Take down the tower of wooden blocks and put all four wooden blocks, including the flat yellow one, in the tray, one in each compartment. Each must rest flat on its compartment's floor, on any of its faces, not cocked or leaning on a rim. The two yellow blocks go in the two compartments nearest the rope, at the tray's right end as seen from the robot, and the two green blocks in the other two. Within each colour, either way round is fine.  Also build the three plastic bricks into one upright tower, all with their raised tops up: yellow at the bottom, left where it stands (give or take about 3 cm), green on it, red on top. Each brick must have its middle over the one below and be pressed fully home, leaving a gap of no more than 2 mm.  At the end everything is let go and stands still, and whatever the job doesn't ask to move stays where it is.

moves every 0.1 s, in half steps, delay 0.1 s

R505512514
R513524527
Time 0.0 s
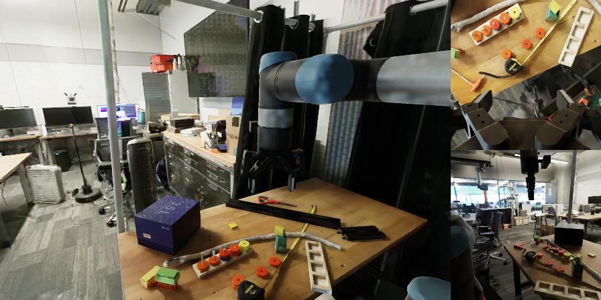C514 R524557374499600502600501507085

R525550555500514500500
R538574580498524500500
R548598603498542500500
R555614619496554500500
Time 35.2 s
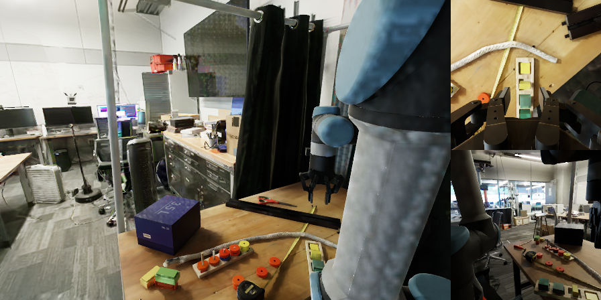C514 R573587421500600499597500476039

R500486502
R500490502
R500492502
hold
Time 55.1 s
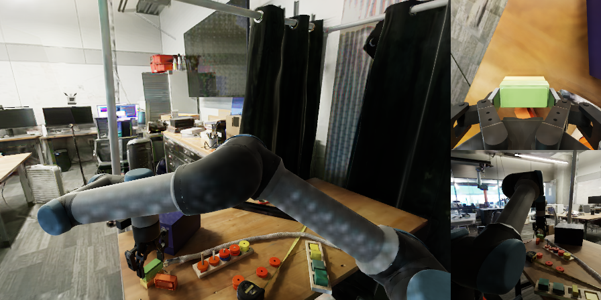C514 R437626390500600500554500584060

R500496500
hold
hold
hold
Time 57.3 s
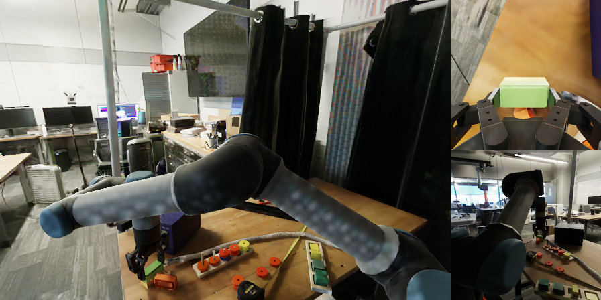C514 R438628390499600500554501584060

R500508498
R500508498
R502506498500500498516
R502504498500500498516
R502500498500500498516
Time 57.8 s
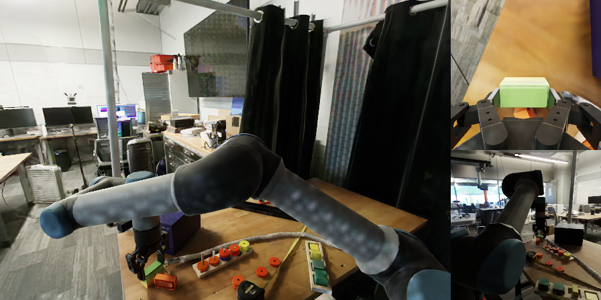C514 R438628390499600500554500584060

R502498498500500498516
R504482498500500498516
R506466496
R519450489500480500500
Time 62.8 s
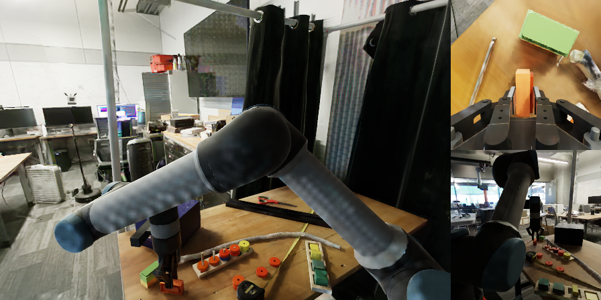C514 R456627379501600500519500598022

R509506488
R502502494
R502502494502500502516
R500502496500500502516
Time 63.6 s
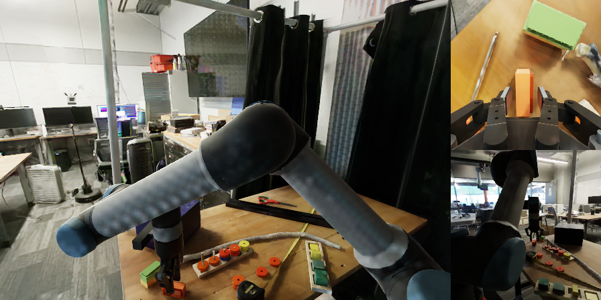C514 R457628378500600500519500598036

R502466496490534493500
R500464498485562489500
R498464498477592485500
R498470500471616480500
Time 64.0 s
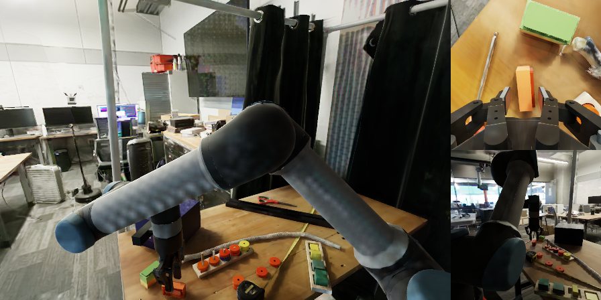C514 R458625377503600497530502595038

R500472500467630478540
R500474500465638476540
R500474502463640476540
R498476502463642474540
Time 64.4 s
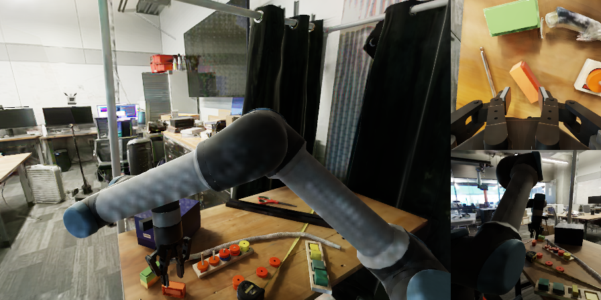C514 R458622377506598482573508568042

R498478504465634476534
R496478504465628476520
R498480506471610480507
R498482506475594483500
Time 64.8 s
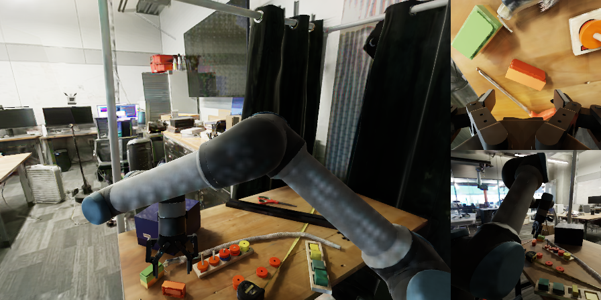C514 R458619377500594466598506516078

R498496508483566489500
R500506506488542493500
R500512506494524498500
R500516504496512500500
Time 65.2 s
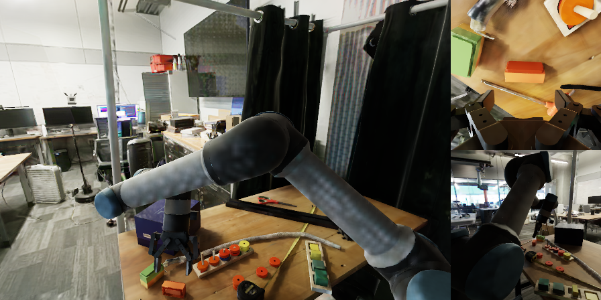C514 R457619377494591459599500487080

R500514504
R500510502
R502506502
R502504502
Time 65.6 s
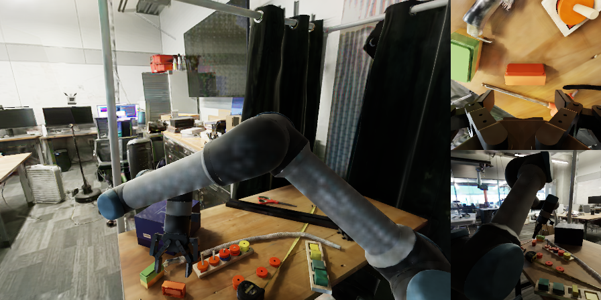C514 R457620377492591458598500482080

R502504502
hold
hold
hold
hold
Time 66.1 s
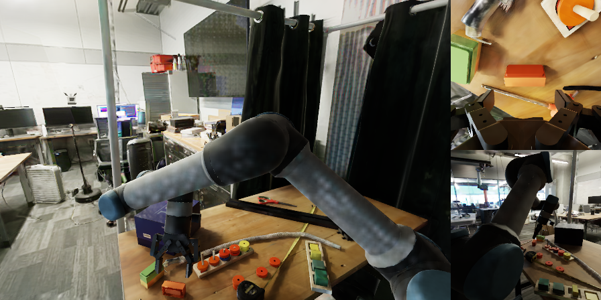C514 R457621378492590458598500481080

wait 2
R500514500
R502530502
R502552502502500500500
R502568504
R502568502
R500560502
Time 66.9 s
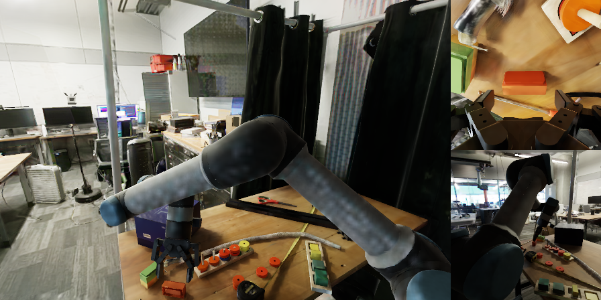C514 R458626378492590458598500481080

R500542502
R500526500
R500516500500500498460
R500508500500500498460
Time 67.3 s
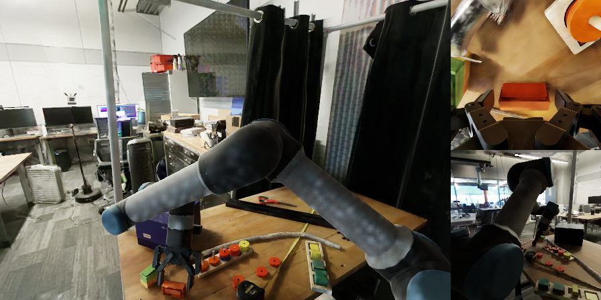C514 R458632378492591458598500481080

R500504500500500498460
hold
R498500500502500500460
R498498500502500500460
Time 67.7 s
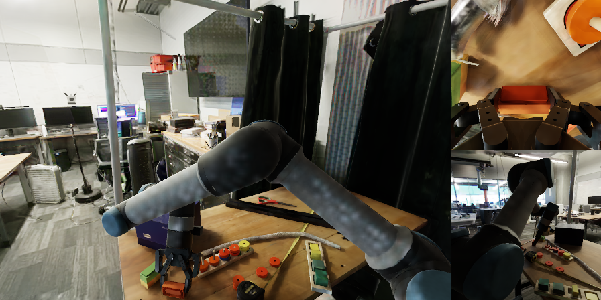C514 R458633378493591458598499481060

R498498500502500502460
R498498500502498502460
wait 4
R498498500
R498498500
R498500500
hold
R498482500
R498466500506496502490
R496460502525484511490
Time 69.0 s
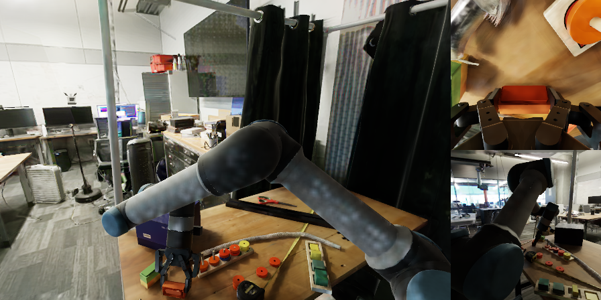C514 R458633378493591458598499481060

R496456502545472521490
R494458504566460530490
R494462504580450537490
R492462506590444541490
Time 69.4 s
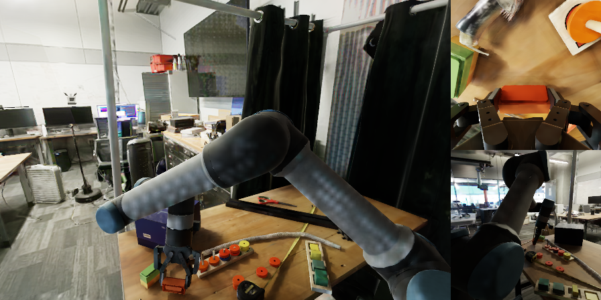C514 R458629379490596472599508491060

R492462506596442543490
R490460503598440544490
R490460503598440544490
R490458501600440544490
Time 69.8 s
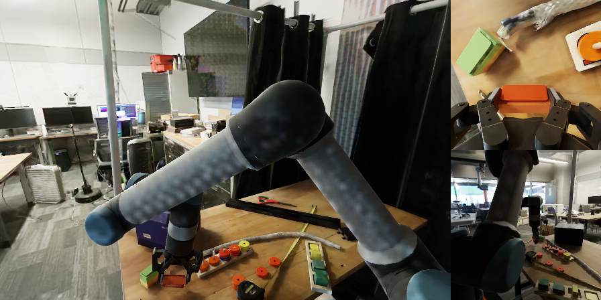C514 R457626379476597506595522521060

R492458502600440544490
R492458500600440546490
R492456500600440546490
R494458498596442543490
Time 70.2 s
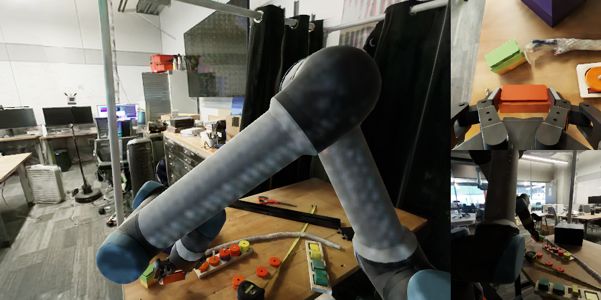C514 R456623380454582535581522554060

R494458498592444541490
R496460498578452534490
R496460496568460530490
R496468496549472521490
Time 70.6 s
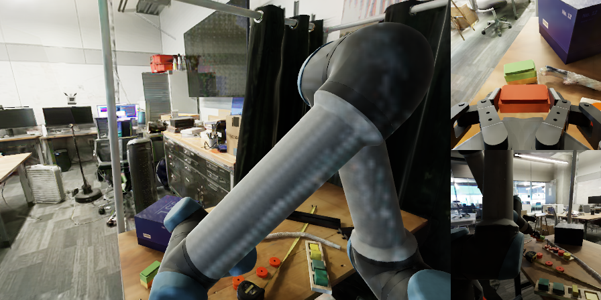C514 R455619380432556548563510577060

R494478494531482514490
R496490496518490509490
R496502496510494505490
R498502496504496504490
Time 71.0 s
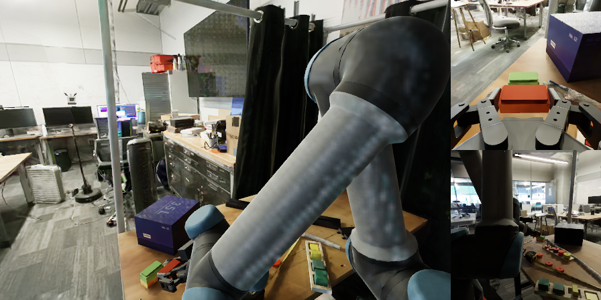C514 R455617380425544549555501583060

R498502496
hold
hold
hold
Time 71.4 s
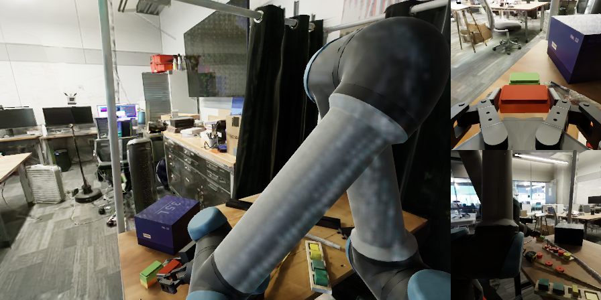C514 R454617380424542549554500584060

hold
hold
R483500509
R467498520
R436498538
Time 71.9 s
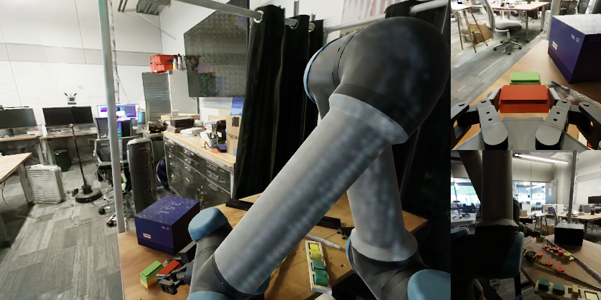C514 R454617380423542549554500584060

R411498557
R402502563
R402504565
R425510552
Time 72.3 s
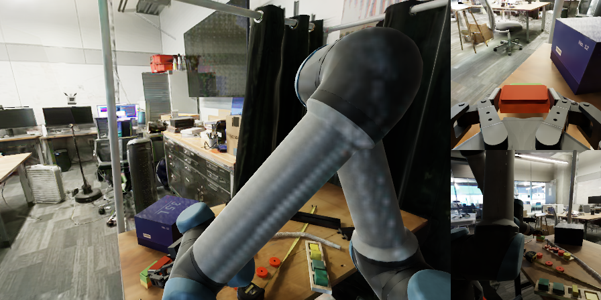C514 R445617385423542548553500585060

R446516539
R466518526
R481518517
R489516511
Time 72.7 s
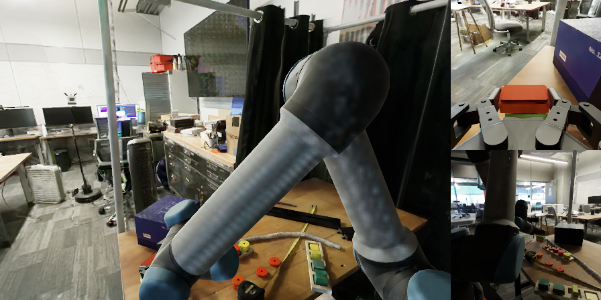C514 R438619389423542548553500585060

R494516508
R496514506
R498514506
R498514506
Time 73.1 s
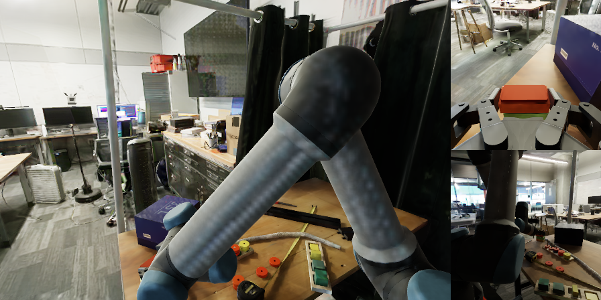C514 R437621390423542548553500585060

R498516506
R500514504
R502514504
R504514504
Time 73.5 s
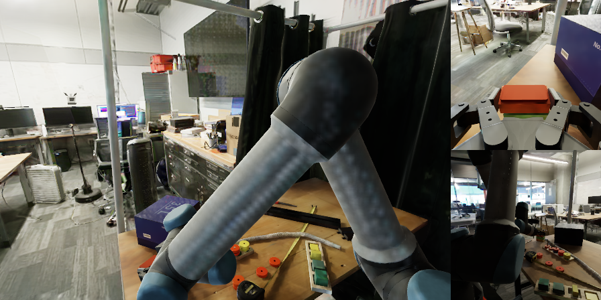C514 R436621390423541549553501584060

R504514502
R504514502
R504512502
R504512502
R506512502
R506502502
R506492502
R510466499
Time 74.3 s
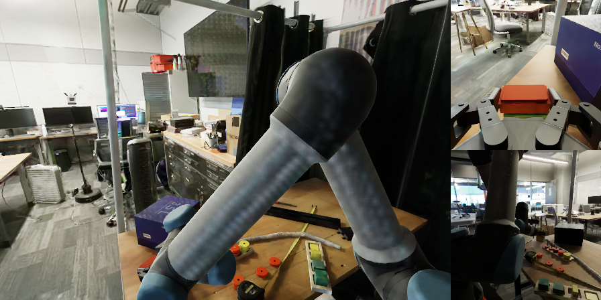C514 R436622390423541549554501584060

R514440495
R550440473
R585448449
R602468438
